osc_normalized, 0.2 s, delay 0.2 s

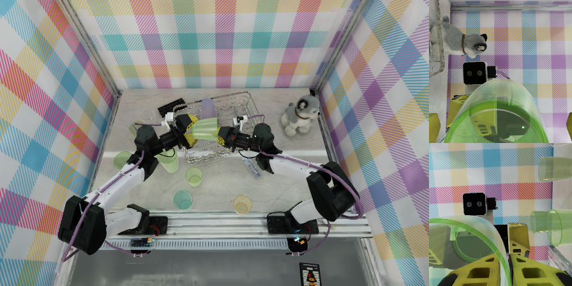R 291 6 254, 31 95 -2, -3 -1 -100, 5. L 294 75 293, 50 -87 -1, 1 0 100, 91. Camera -161 -1 960, 50 1 -86, 0 -100 -1

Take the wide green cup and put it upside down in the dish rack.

[-0.004, 0.002, 0.002, 0.000, 0.000, 0.000, 1.00, 0.000, 0.000, 0.000, 0.002, -0.002, 0.004, 0.45]
